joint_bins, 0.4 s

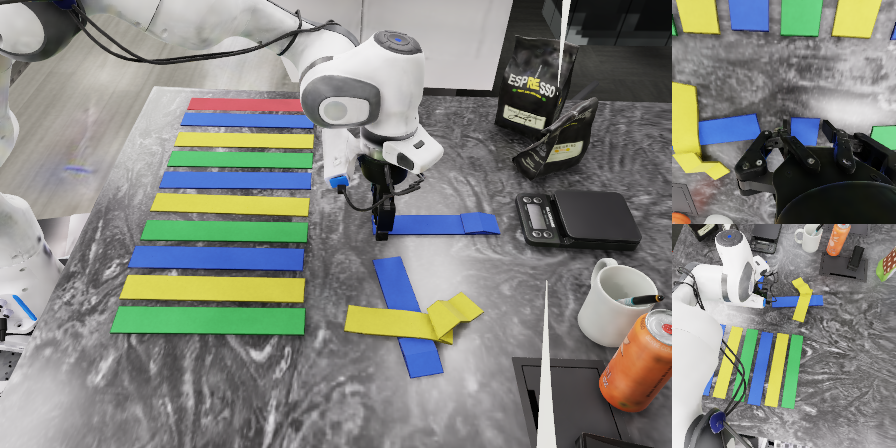R joints -5 25 0 -98 0 123 1, 658 -59 8, 0 0 -100, 11 99 0, 64. Camera 472 -766 711, 11 71 -70, 99 -14 1

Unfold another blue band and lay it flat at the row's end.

128 127 128 127 129 129 129 27
